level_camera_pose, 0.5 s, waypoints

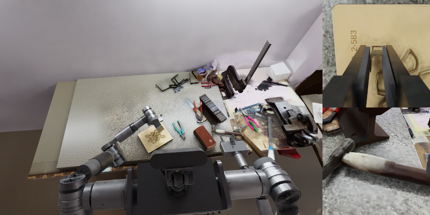R 428 1161 487, -7 41 91, 100 -2 9, 80. L -48 1191 584, 19 97 13, 53 1 -85, 9. Camera 1246, -2 85 53, 100 2 0
R607790372493541591600498509080 L488798396519597513553501415009

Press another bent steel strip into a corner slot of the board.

L488799397520597512553500415002
